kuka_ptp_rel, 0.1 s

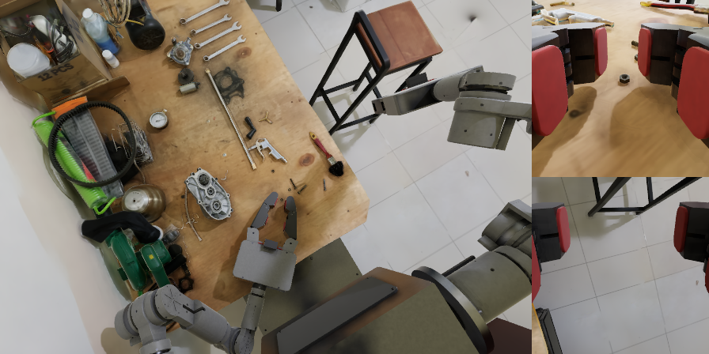R joints 53 65 121 102 110 -63 -118, 439 -497 227, 26 -30 -92, -23 -94 24, 106. L joints 21 98 75 -113 35 101 -139, 359 -67 38, 68 -68 -26, -71 -70 -5, 46. Camera 292 40 1056, 15 -9 -98, -49 -87 1

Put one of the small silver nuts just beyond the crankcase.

R: GRIP(106.0)
L: PTP_REL {A1 0.85, A2 -1.28, A3 -1.14, A4 0.26, A5 1.28, A6 -0.95, A7 1.63}
L: GRIP(44.4)
